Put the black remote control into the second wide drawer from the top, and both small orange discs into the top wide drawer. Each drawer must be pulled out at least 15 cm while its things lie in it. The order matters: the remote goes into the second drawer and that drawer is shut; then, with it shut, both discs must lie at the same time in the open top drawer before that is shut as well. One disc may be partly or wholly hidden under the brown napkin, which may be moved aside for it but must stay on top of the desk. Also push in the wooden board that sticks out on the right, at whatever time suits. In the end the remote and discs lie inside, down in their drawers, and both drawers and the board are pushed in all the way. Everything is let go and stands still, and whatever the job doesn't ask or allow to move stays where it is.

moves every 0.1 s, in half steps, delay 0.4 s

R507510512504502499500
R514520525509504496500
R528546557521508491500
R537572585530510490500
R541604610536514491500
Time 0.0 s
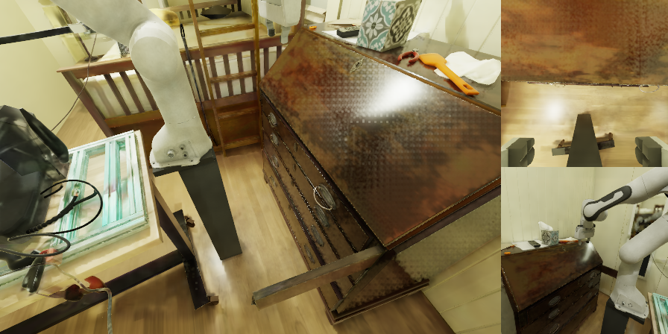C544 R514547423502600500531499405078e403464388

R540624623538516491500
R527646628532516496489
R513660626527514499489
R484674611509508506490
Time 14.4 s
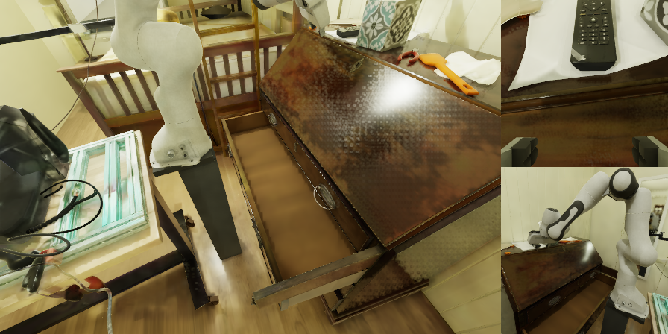C544 R564555487543589514516507402073e456463420

R523532507486502498500
R512536509490502503500
R505532506492502503500
R501528504492500503500
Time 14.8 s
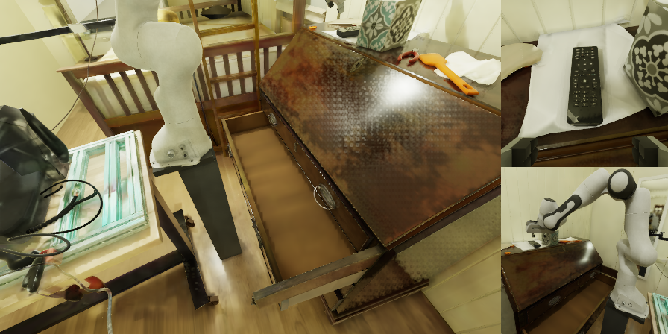C544 R576544486550586511514504401073e458464421

R500526503492500503500
R500522503495500504500
R501516504
R499508506
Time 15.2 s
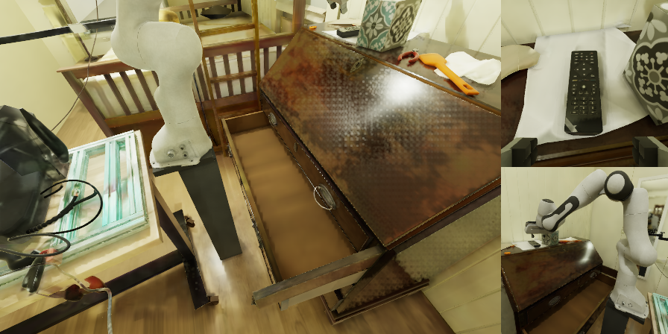C544 R577545487550586509514502401073e459465423

R498502504
R497498502
R497498500
hold
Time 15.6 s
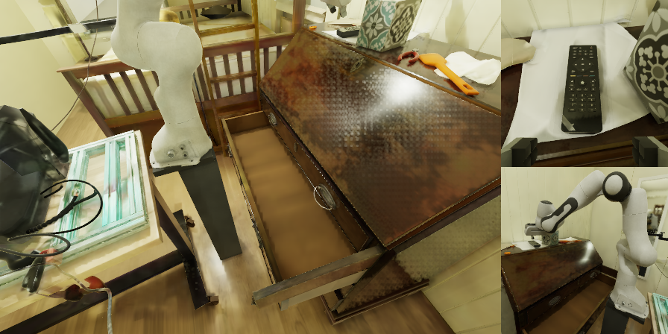C544 R577548487550587507514499401073e460466425

hold
hold
hold
hold
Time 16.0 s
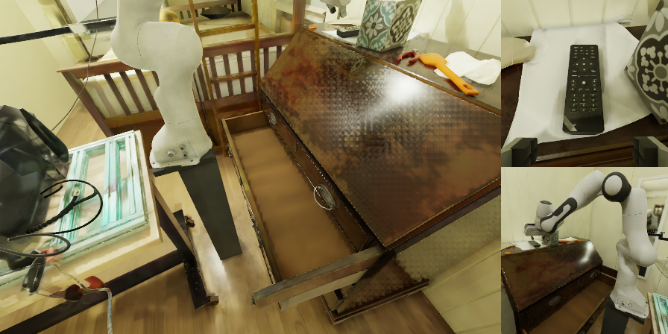C544 R577548487550587507514500401073e460466425

hold
hold
R503506500
R506516501
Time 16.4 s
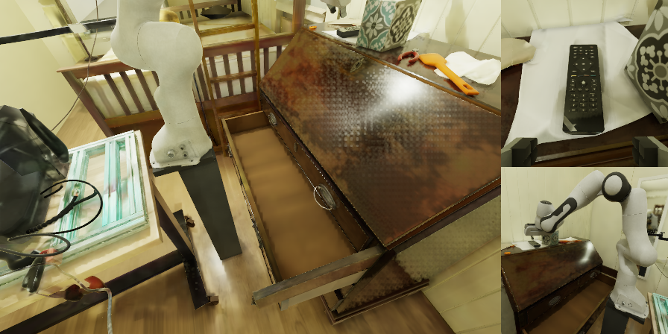C544 R577548488549587507513500401073e460466425

R518536504
R530556507499502498500
R542566509
R551570511
R550562512
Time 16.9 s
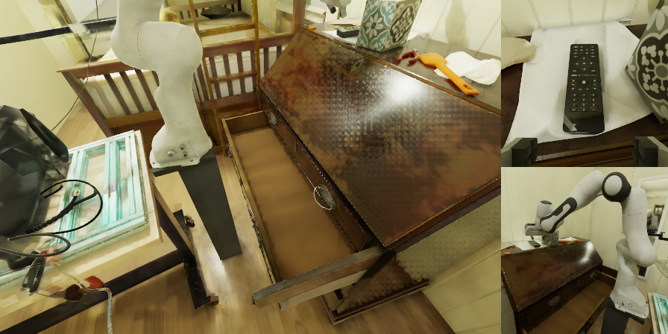C544 R577549488548587507514500401073e460467426

R548554514
R542544513
R540538513
R534528509
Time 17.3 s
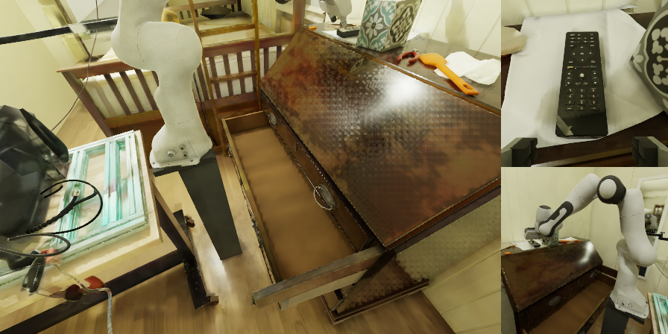C544 R581558488548588505513499401073e463470430

R529522508
R523514507
R520510507
R518508507
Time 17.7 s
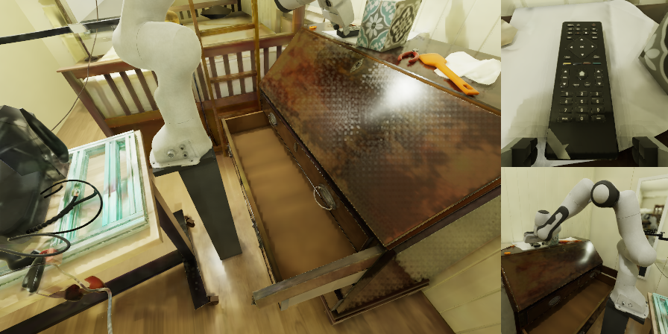C544 R584563488548588505513499401073e467473434

R515506506
R515506506
R515506506
R514506505
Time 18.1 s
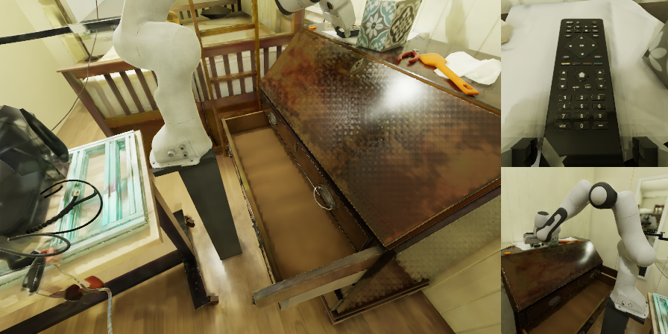C544 R585564488548588505513499401073e468474435

R510506503
R507504502
hold
hold
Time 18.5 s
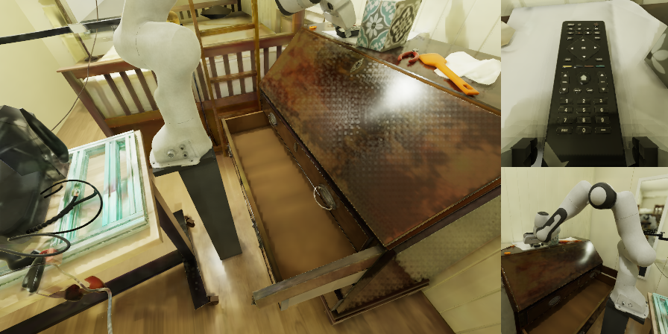C544 R587565489549587506513500401073e469475435

hold
R497498500
R496498498
R496498498
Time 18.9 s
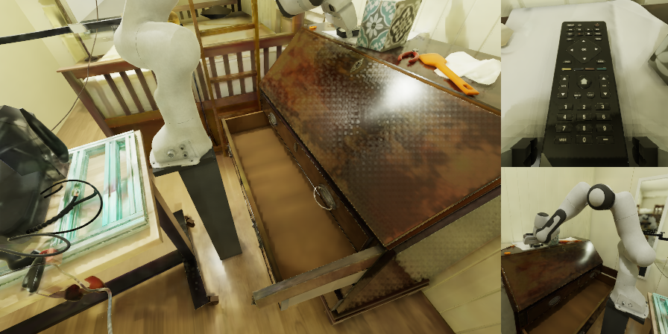C544 R587566489550587506513500401073e470476436

R496498498
R496498498
R496498498
R496498498
R496498498498500501460
R496498498498500501460
R496498498498500501460
R496498498498500501460
R496498498498500501460
R496498498498500501460
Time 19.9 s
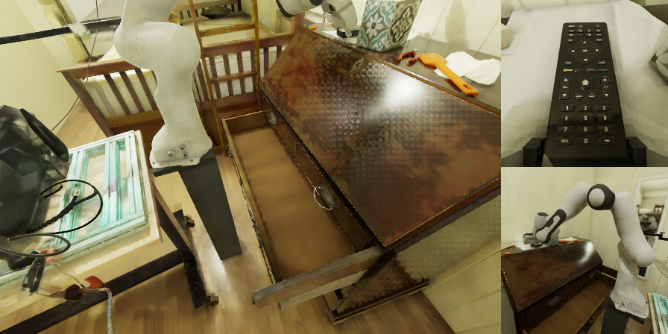C544 R588565489550586506513500401055e470476436

R496498498
R496498498
hold
hold
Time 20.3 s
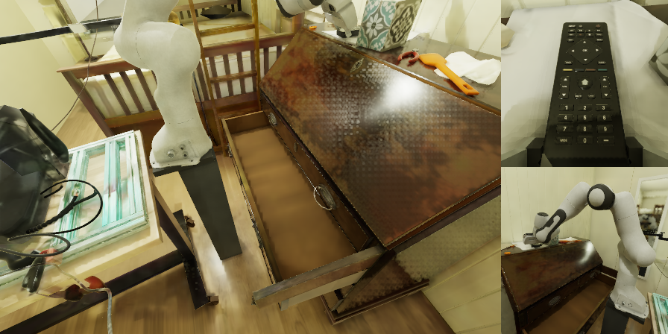C544 R587565489550587506513500401055e470476436

hold
hold
hold
R498494497
R496486498
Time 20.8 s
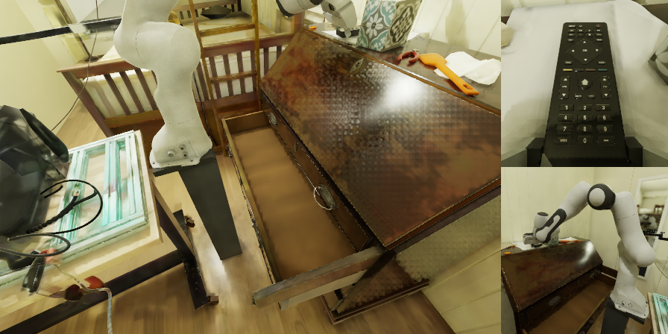C544 R587565489549587506513499401055e469475436

R479460496
R461434495
R417418493503500500490
R377412493504502502490
R336432492505504506490
R309454490504506509490
